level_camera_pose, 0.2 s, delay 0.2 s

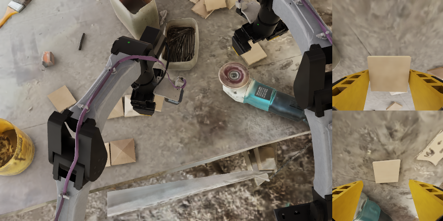R 183 789 550, -10 99 9, 89 5 46, 92. L -128 797 389, 2 100 2, -21 2 -98, 68. Camera 849, -10 91 40, 99 11 0
R546697388490599509589505546092 L468699347502600502479502402068

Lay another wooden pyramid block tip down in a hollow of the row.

R545697387490599509588505546093 L462693336504600497487498401026
